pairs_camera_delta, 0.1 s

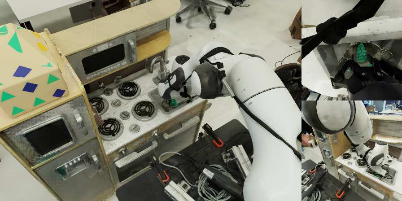R 129 -2 1336, -3 52 85, -87 41 -28, 52. Camera 1006, 0 -63 -78

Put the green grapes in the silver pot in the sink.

position x=+0 y=-14 z=-17 rotation rx=+0.0 ry=-0.6 rz=-0.9 grip=-1
